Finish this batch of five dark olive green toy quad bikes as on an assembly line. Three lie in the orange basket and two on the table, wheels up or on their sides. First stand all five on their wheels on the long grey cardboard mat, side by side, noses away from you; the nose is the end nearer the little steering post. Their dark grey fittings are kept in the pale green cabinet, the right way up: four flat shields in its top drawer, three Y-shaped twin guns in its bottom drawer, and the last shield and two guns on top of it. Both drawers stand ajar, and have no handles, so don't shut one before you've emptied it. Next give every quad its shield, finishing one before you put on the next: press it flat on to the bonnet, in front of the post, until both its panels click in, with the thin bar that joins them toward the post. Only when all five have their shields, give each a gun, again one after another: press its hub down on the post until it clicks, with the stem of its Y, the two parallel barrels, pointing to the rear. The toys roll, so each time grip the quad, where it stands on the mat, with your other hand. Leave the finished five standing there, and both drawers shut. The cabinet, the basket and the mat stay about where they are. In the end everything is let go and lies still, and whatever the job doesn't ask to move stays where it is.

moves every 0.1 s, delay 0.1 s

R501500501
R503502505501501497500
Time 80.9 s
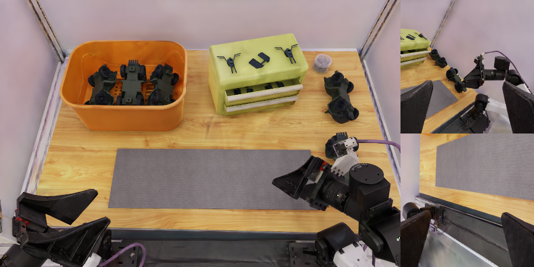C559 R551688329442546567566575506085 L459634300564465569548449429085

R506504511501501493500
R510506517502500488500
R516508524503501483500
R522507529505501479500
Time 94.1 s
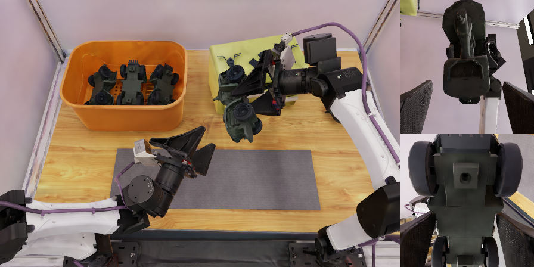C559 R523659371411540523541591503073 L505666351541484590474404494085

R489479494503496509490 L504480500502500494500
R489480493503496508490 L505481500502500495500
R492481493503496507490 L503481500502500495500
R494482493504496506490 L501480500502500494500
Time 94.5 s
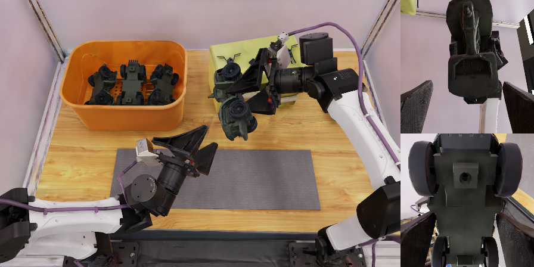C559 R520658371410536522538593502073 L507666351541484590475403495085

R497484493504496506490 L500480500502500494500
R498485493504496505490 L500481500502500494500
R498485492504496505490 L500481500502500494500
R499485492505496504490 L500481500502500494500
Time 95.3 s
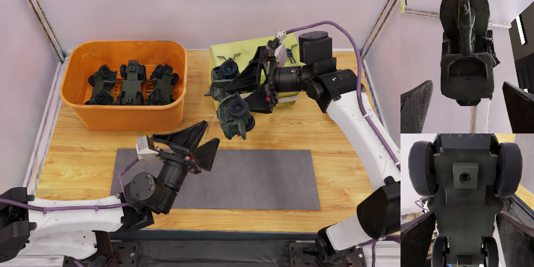C559 R519655370407532520533594505072 L507661351540481590470405493085

R501495498
hold
R500502501
R500503502
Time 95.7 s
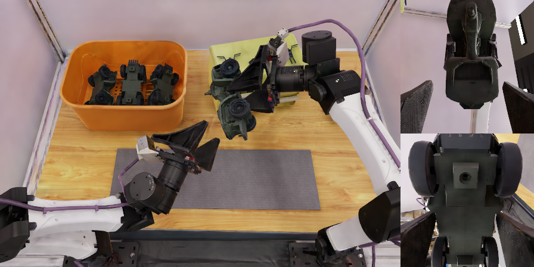C559 R519653369407530521532594507072 L507661351540480590470405493085

R500503502
R500503502
R500503502
R500503502
R500502502 L501502500
R500502502 L501502501
R500502502 L501502501
R500502502
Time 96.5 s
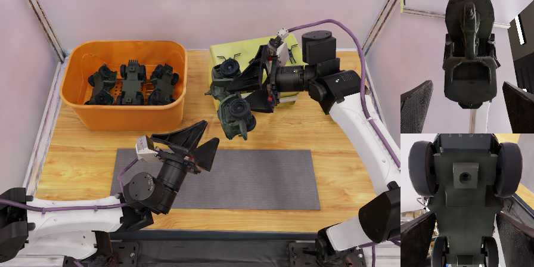C559 R519653369407530521532594507072 L507661351540480590470405493085

R500502502
R500502502
R500502501
R500502501 L505497502500501499500
L508495503500503498500
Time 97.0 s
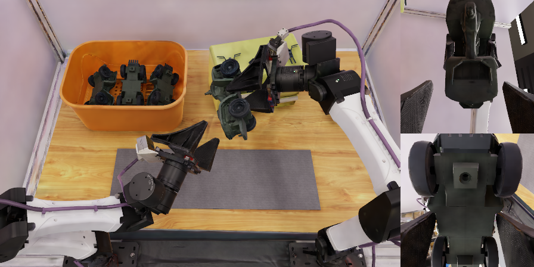C559 R519653369407531521533594507072 L507661351540481590470405493085

L511494504500504498500
L513497502500505498500
L512498503500504499500
L512499504500503499500
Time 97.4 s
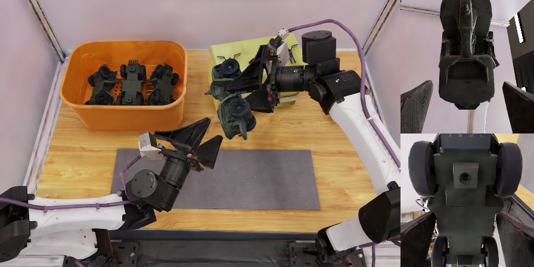C559 R519653369407531521533594507072 L509659352542480589469405493085

L511496505500503498500
L510496505500502498500
L507497503500502497500
L505499501499502497500
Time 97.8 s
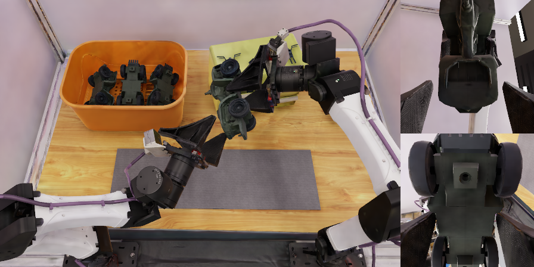C559 R519653369407531521533594506072 L512658353542480588470405493085

L503499500499502497500
L502498500500502497500
L502498500500502497500
L502498500500502498500
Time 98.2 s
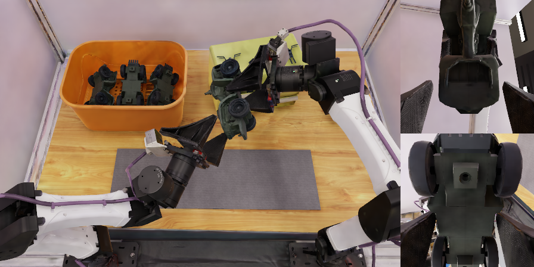C559 R519653369407531521533594506072 L512658353542480588469405493085

L502498500500502498500
L501498500
hold
hold
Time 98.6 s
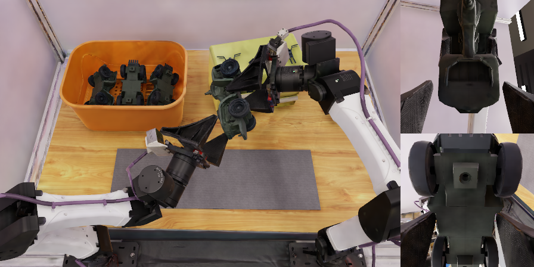C559 R519653369407531521533594506072 L513658353543480588468405494085

hold
hold
hold
hold
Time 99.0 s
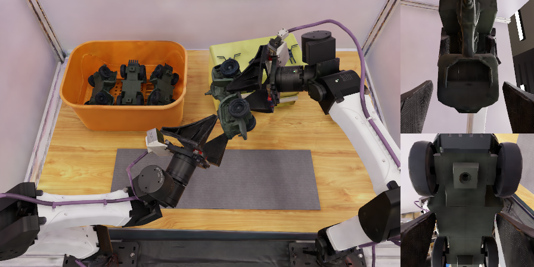C559 R519653369407531521533594506072 L513658353544479588467406494085

hold
L503499502
L506497504500499499500
L508497505
L508498505
L505498504
L505497503
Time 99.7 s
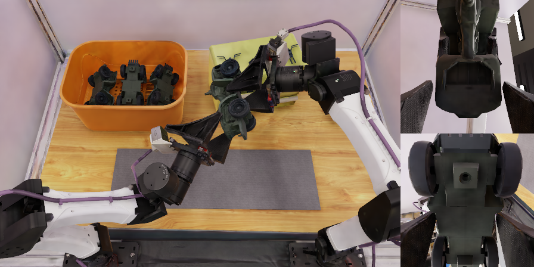C559 R519653369407531521533594506072 L515657354543479588467406493085

L506497503
L505499503
L503501502
hold
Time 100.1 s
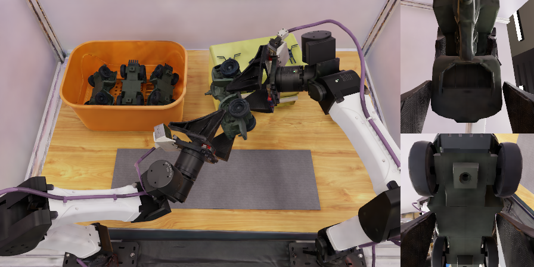C559 R519653369407531521533594506072 L517656355543479588467406493085

hold
hold
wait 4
L500500500499500500477
L500501500499500500477
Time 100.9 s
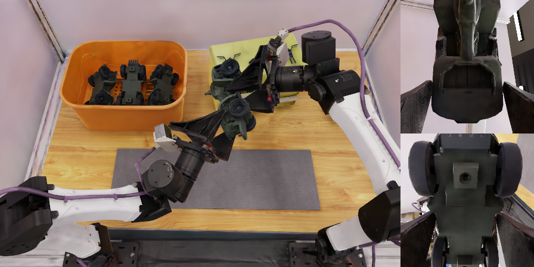C559 R519653369407531521533594506072 L517656355543479588467406493082

L500501500499500500483
L500500500499500500485
L500500500499500500485
L500500500499500500485
hold
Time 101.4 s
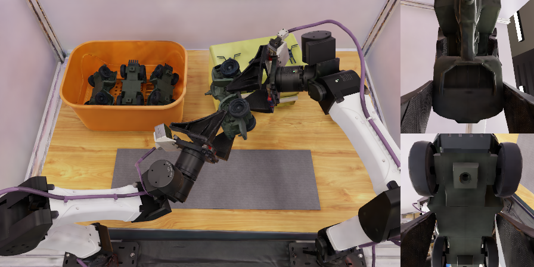C559 R519653369407531521533594506072 L517656355543479588466406494078

hold
hold
hold
R500499500501499500514
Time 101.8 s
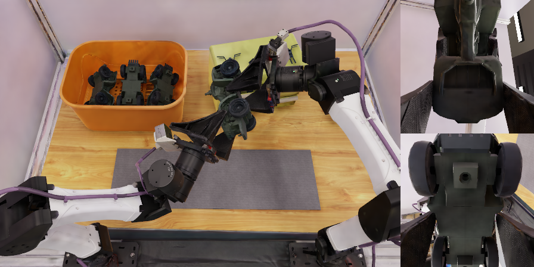C559 R519654370408532521533594505072 L517656355543479588466406494078

R500499499501499500513
R500499499501499500513
L499497499
L498496499
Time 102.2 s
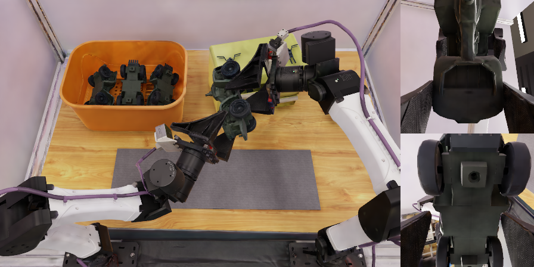C559 R519654370407531521533594505084 L518657355543481588468405496078

L498496499
L498496500
L498496500
L498496499
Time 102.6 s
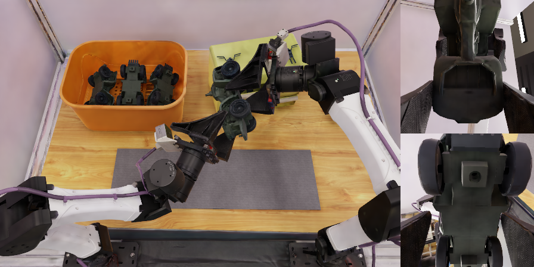C559 R519654369407531521533594506084 L518657355543481588468405496078

R514494502 L498496499
R528489504 L498496499
R530488505 L498496500
R538489508 L499497499
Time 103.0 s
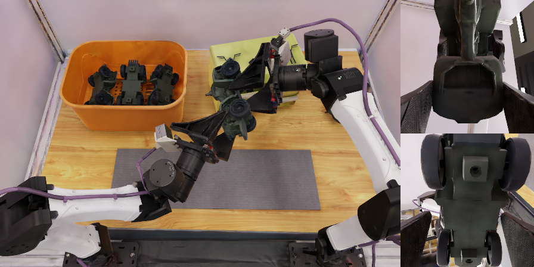C559 R522652370407531520533594507084 L517657355543481588467406495078

R539493505499500498500 L499498500
R532495503
R535503506499501495500
R535512506499501492500
